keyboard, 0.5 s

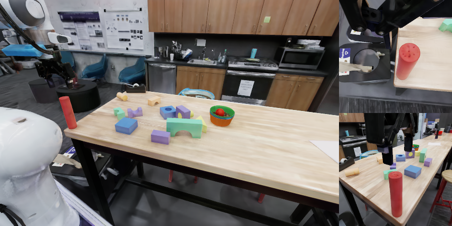R -445 220 595, 2 100 0, 97 -2 -23, 88. Camera 418, 1 48 87, 100 -1 0

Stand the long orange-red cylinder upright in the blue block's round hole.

> j1
